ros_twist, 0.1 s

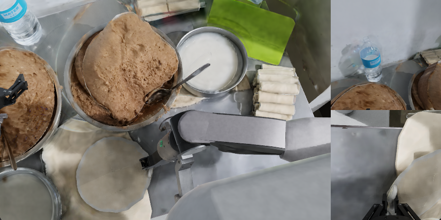R 245 78 38, 0 35 -94, 0 94 35, 11. L 460 328 266, 78 -20 -59, -25 -97 1, 70. Camera 112 76 951, 28 -8 -96, -27 -96 0

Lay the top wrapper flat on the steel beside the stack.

right_twist: {linear: {x: -0.007, y: -0.104, z: -0.005}, angular: {x: 0.00, y: 0.00, z: 0.00}}
right_gripper: {position: 0.000}
left_twist: {linear: {x: 0.000, y: 0.000, z: 0.000}, angular: {x: 0.00, y: 0.00, z: 0.00}}
left_gripper: {position: 0.070}
